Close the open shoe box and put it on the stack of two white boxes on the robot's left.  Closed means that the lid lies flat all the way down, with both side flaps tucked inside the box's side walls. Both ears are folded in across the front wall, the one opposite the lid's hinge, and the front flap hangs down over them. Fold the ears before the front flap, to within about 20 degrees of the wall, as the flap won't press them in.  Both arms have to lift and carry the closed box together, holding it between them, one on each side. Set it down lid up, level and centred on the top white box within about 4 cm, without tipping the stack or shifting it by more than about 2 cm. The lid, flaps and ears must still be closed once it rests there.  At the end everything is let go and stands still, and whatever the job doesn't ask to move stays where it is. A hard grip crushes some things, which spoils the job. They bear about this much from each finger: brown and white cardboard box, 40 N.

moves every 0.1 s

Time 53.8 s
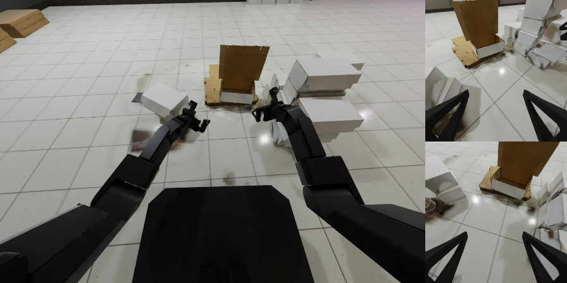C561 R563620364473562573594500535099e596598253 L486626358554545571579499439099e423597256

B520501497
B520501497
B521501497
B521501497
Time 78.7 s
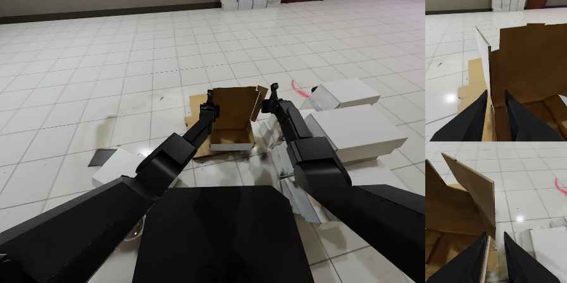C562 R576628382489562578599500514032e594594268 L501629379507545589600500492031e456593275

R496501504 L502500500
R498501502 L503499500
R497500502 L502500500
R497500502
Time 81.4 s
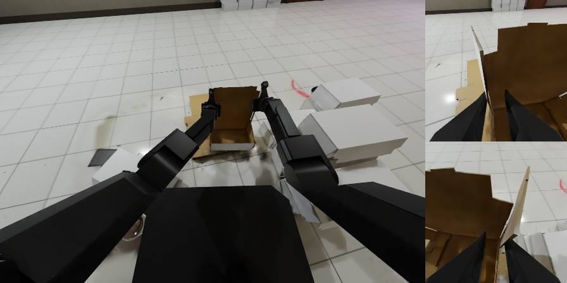C562 R565627383489562578599499514032e588595270 L503630382507546589600500492031e457590278

R497501497 L499501498
R497501497
R497501497
R497501497 L498501499
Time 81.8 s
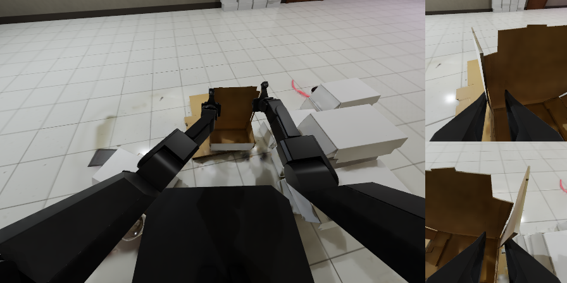C562 R564627383489562578599499514032e588595269 L502629382507545589600500492031e457590278

R498501498
R498501499
hold
hold
R501500499500498501508 L499500497500508500509
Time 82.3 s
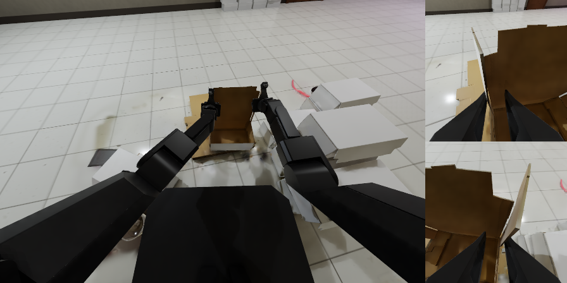C562 R564627382489562578599500515033e588596269 L503629381509545589599500490033e455590278

R503499498501497501508 L498499494499515500509
R507499497501497500513 L493499493499518501513
R510499496501498500509 L494499492500518500509
R514497498502498500514 L492500493500517501514
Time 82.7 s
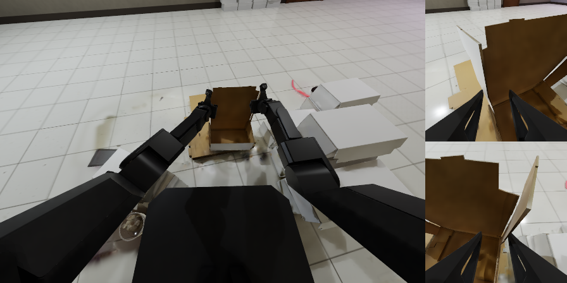C562 R563628381484561577598500520049e589596268 L502630378532547582593499464048e444589277

R514496498502498500510 L492498495500516501509
R514481503501499500506 L493480503500509501505
R514466508 L492458514
R509452513 L503441517504501499500
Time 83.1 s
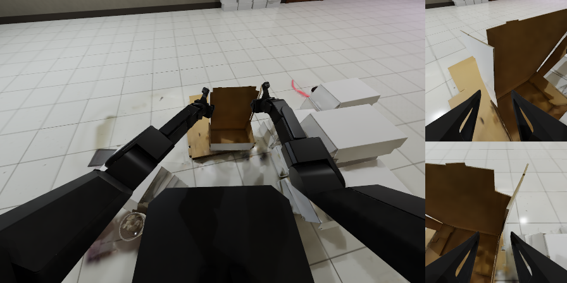C562 R564624380482563576597500523056e591595268 L500625377541550576588500453055e437585278

R504445517504501500500 L510439515504501498500
R490457514505501501500 L519460511503500498500
R479475509504502501500 L528478507503499498500
R471497503 L535498501
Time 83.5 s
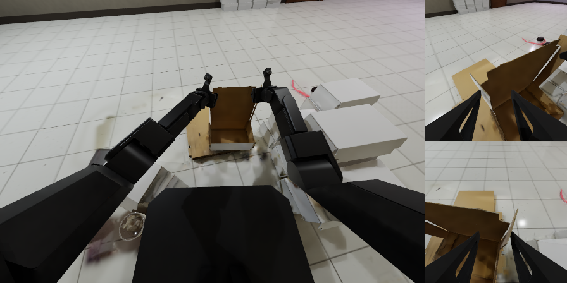C562 R559612384483560578598499521056e589594272 L505612380541547578589500454055e438583281

R470506501 L538506499
R482509500 L526510499
R493513499 L514513501
R498516499 L511512501
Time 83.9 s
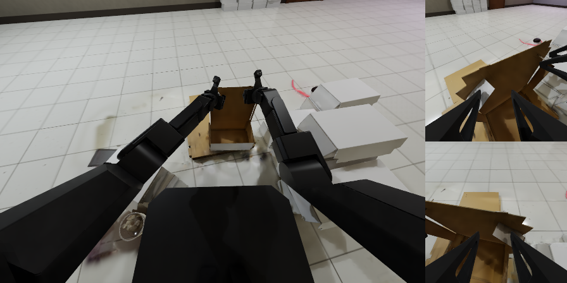C562 R551614384482558579597500522056e584595272 L513615380542546578589499453055e445584283

R498517498 L512513500
R498515498 L513511499
R501510500 L510507499
R503509500 L508507498
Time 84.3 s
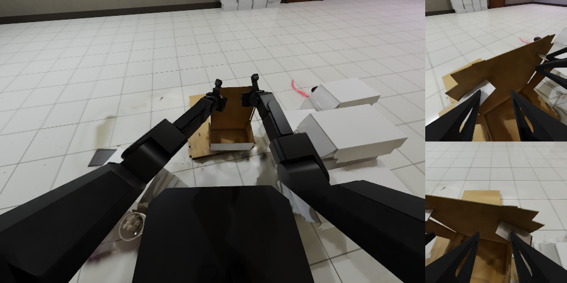C562 R549617383482559579597500523056e582596272 L515618380541546578589499454055e448584283

R504510500 L507507499
R503512499 L508509498
R502513499 L509510498
R502512498 L509508498
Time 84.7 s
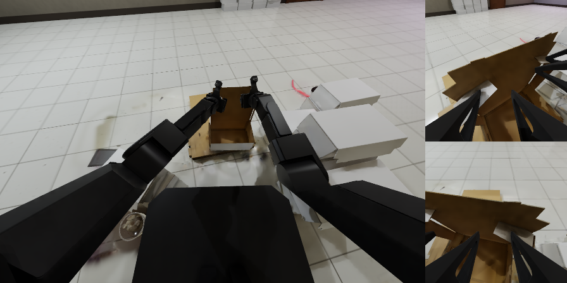C562 R548620383482559579597500523056e582596271 L515620381541546579589500454055e448584283

R503508499 L508506498
R504505500 L507503498
R505504500 L507502499
R505504500 L507502498
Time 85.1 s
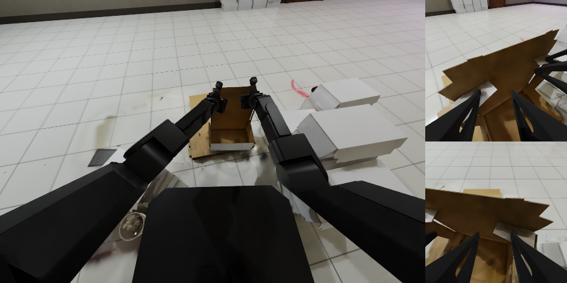C562 R548621383482559579597500522056e582596271 L516621381541546579589500454055e449584283

R505503501 L506502499
R504503500 L503501499
R504500501
R503499501
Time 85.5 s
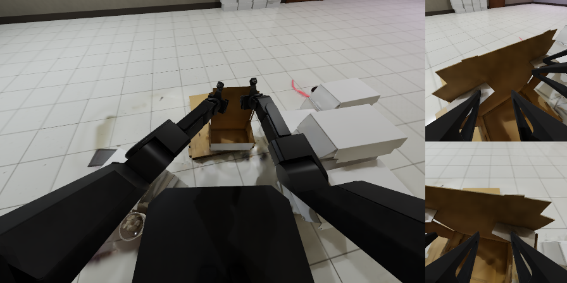C562 R549622383482560578598500522056e582596271 L517621380541546578589500454055e450584283

R502499501
R502498501
R501499501
R501499501
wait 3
R500486496497499500492 L481488493
R500473493495499499492 L462476486
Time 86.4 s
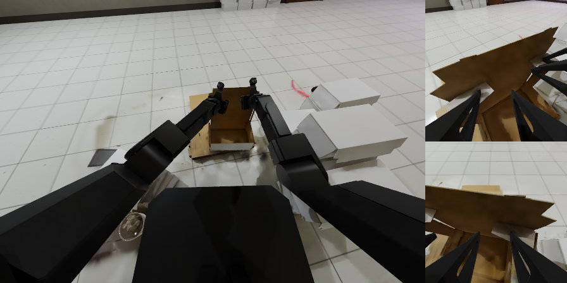C562 R549622381483564575597500522050e582596272 L516621378542549577588500452055e447585282

R497460500498499500482 L450474487501502500500
R494455507500498500488 L448480493500503501500
R491453511499498500493 L455484495500504501500
R492463509 L471488496
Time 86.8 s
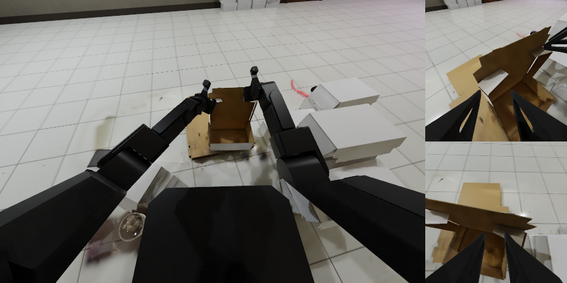C562 R548610382484569571597498524034e581593276 L501616373545550574585500448055e431584276

R489470513500498501486 L467492495499502501500
R485475515496498501486 L465493491498505501500
R480473520494497500492 L453490493499505502500
R481476516497497501500 L460492498
